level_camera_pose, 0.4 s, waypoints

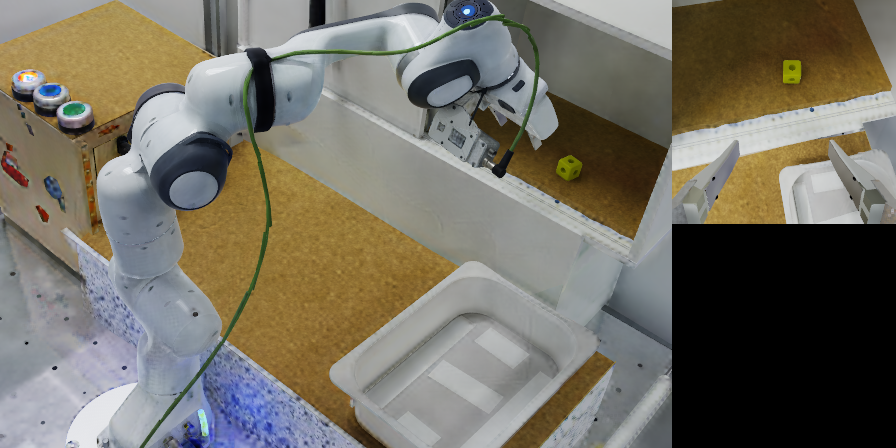R 361 888 1290, 44 84 32, 59 0 -81, 79. Camera 1279, 3 65 76, 100 -5 0
R590722572544584532559500419079

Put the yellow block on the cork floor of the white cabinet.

R591722573544584532559500419079
